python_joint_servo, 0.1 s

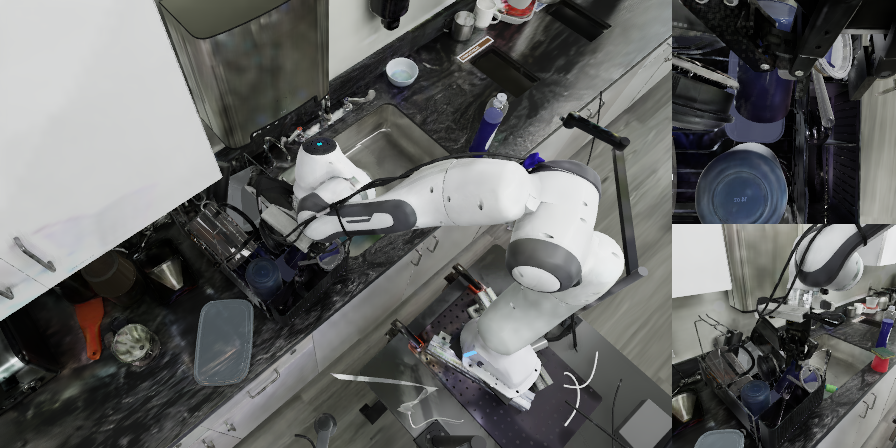R joints -5 -1 26 -129 21 127 92, 462 242 391, -10 26 -96, -99 -10 7, 35. Camera 49 510 1491, 34 -31 -89, -67 -74 0
arm.servo_j([-0.085, -0.012, 0.457, -2.256, 0.365, 2.216, 1.607])
arm.gripper.move(0.035)

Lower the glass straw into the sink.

arm.servo_j([-0.079, 0.002, 0.464, -2.280, 0.365, 2.254, 1.607])
